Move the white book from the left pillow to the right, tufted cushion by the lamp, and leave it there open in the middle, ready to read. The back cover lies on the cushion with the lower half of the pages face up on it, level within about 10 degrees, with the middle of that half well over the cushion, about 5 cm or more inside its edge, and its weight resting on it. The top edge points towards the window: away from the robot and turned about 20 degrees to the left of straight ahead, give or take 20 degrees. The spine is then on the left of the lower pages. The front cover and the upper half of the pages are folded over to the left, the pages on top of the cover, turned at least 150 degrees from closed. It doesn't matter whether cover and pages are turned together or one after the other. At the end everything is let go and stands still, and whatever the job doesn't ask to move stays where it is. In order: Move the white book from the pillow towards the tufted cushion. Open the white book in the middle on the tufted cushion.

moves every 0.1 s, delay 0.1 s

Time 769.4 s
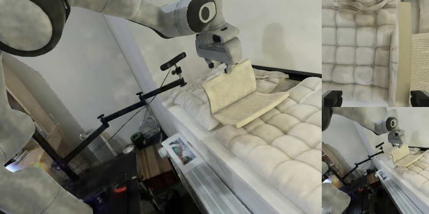C525 R536562413496600509537509408079e450473337

R499503504491504496500
R502497499492504496500
R507492491493504496500
R513487486493504494500
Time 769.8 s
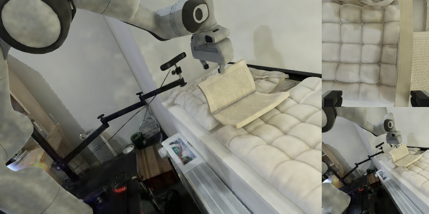C525 R533562418496600505537506407079e450473341

R519488476490504493500
R522490468487504491500
R523493464486504491500
R523495464486503490500
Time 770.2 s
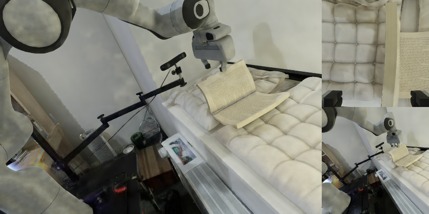C525 R536561414498600498537499407079e450473341

R519494471489503491500
R515499478492503492500
R512502483493503493500
R510504485494503493500
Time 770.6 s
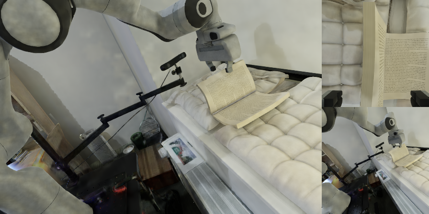C525 R538563409500600492537492408079e450473342

R510506487495503494500
R509507488496503494500
R510509489496503494500
R510509490497503494500
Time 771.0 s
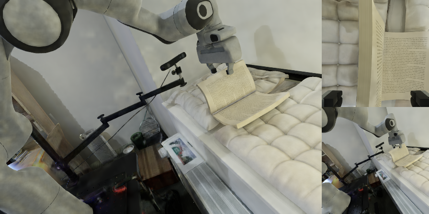C525 R538565408500599490537491408079e450474342

R511509490497503493500
R511507491498503493500
R512504491498503493500
R512501491498503493500
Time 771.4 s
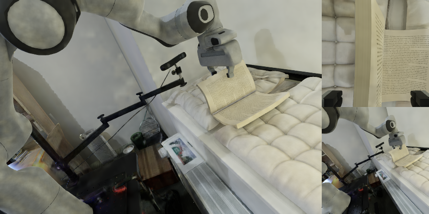C525 R538568408499599489537490408079e451475343

R512500491498503493500
R512499492498503493500
R512499492498503493500
R509499493498502494500
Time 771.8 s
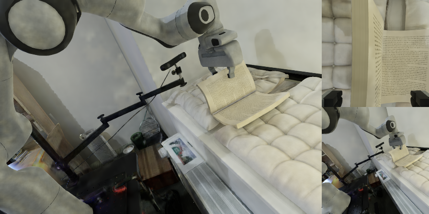C525 R539568407502599488536489407079e451475343

R505499495499501496500
R502498497
R499498498
R498497498
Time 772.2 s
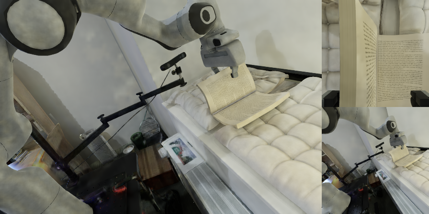C525 R541568406505599488534487407079e451475342

R498497498
R498497498
R499498499
hold
